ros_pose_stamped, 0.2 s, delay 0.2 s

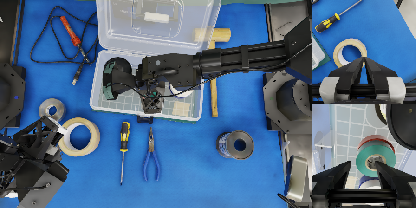R 15 -14 47, 1 -3 -100, 100 5 0, 44. L -171 199 175, -16 -25 -95, -82 57 -1, 0. Camera -136 3 669, 19 -5 -98, 1 -100 5
right_pose: {position: {x: 0.0147, y: -0.0141, z: 0.0467}, orientation: {x: 0.690, y: 0.724, z: -0.008, w: 0.012}}
right_gripper: {position: 0.0435}
left_pose: {position: {x: -0.1712, y: 0.1988, z: 0.1746}, orientation: {x: 0.458, y: -0.876, z: 0.075, w: 0.132}}
left_gripper: {position: 0.0000}

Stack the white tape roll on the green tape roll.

right_pose: {position: {x: 0.0150, y: -0.0343, z: 0.0959}, orientation: {x: 0.689, y: 0.725, z: 0.000, w: 0.004}}
right_gripper: {position: 0.0441}
left_pose: {position: {x: -0.1711, y: 0.1990, z: 0.1748}, orientation: {x: 0.457, y: -0.876, z: 0.075, w: 0.132}}
